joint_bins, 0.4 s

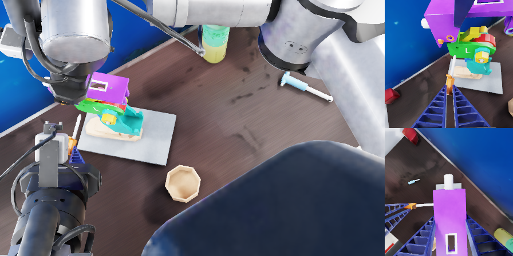R joints -96 -31 59 -76 -80 84 -70, 465 37 280, 24 25 -94, 73 -69 0, 48. L joints -8 23 -16 -144 13 84 88, 390 114 217, 73 -30 -62, -49 -85 -17, 13. Camera 136 6 878, 25 -15 -96, -52 -85 0

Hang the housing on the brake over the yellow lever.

130 127 129 126 129 127 129 10 128 128 128 128 128 128 128 0
